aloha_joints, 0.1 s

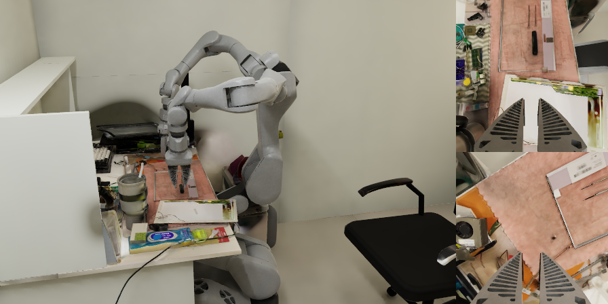R joints 51 -52 -165 -107 -13 23 40, 211 -338 67, 13 -5 -99, 36 93 0, 32. L joints -34 73 127 -137 -45 53 -44, 120 172 116, 1 -26 -97, -100 -6 0, 27. Base. Camera 56 1698 805, -8 -94 -34, -100 9 0
[-0.596, 1.280, 2.209, -2.392, -0.786, 0.928, -0.776, 0.22, 0.887, -0.902, -2.880, -1.876, -0.228, 0.393, 0.703, 0.27, 0.000, 0.000, 0.000]

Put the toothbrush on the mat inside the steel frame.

[-0.596, 1.280, 2.209, -2.392, -0.786, 0.928, -0.776, 0.23, 0.866, -0.983, -2.842, -1.775, -0.422, 0.591, 0.629, 0.31, 0.000, 0.000, 0.000]
